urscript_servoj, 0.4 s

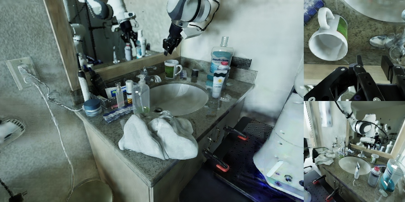R joints -9 8 -9 -121 13 152 -27, 633 -192 189, 41 -4 -91, 4 100 -3, 36. Camera 65 528 396, 61 -62 -50, -72 -69 -2
servoj([-0.1542, 0.1328, -0.1551, -2.1195, 0.2196, 2.6602, -0.4716])
rq_move(150)

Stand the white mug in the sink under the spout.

servoj([-0.1578, 0.1462, -0.1547, -2.1020, 0.2429, 2.6676, -0.5021])
rq_move(151)
